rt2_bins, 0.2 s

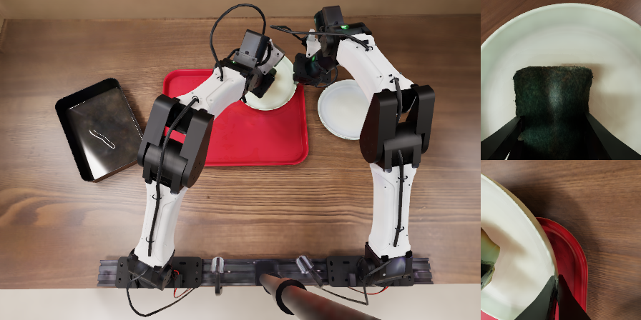R 512 -107 35, 16 32 -93, -2 -94 -33, 3. L 520 -2 40, 51 -28 -81, -62 -77 -12, 43. Camera 27 52 806, 31 1 -95, -1 -100 -1

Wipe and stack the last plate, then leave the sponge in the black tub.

0 128 128 128 128 128 128 255 136 131 130 127 128 129 166
